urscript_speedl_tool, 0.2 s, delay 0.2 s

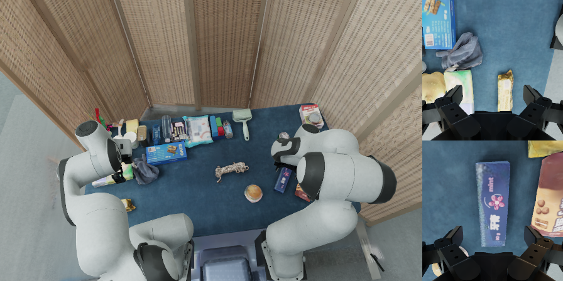R 347 1173 477, -10 97 -20, 89 0 -45, 85. L -392 957 410, 1 100 0, 21 0 -98, 85. Camera 1253, -2 87 50, 100 3 0

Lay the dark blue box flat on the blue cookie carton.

speedl(in_tool([0.004, 0.001, 0.030, 0.00, 0.00, 0.00]), a=5) # right
rq_move(0) # right
speedl(in_tool([-0.020, 0.003, 0.002, 0.00, 0.00, 0.00]), a=5) # left
rq_move(0) # left
